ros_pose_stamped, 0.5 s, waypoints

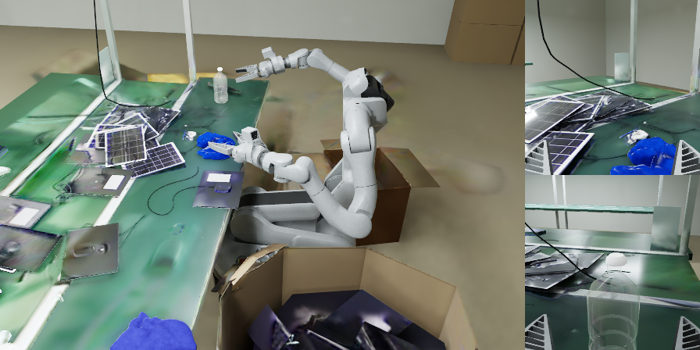R 557 -537 139, 95 17 -25, 18 -98 1, 108. L 493 120 148, 76 -64 -11, -65 -76 0, 107. Camera 129 1623 1037, 11 -82 -56, -99 -14 0
right_pose: {position: {x: 0.5566, y: -0.5371, z: 0.1393}, orientation: {x: -0.788, y: -0.074, z: -0.609, w: 0.053}}
right_gripper: {position: 0.1085}
left_pose: {position: {x: 0.4929, y: 0.1202, z: 0.1484}, orientation: {x: 0.700, y: -0.255, z: 0.626, w: 0.231}}
left_gripper: {position: 0.1068}

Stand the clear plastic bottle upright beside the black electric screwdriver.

right_pose: {position: {x: 0.5514, y: -0.5374, z: 0.1361}, orientation: {x: -0.790, y: -0.073, z: -0.607, w: 0.054}}
right_gripper: {position: 0.1103}
left_pose: {position: {x: 0.4929, y: 0.1204, z: 0.1486}, orientation: {x: 0.700, y: -0.256, z: 0.626, w: 0.231}}
left_gripper: {position: 0.1082}
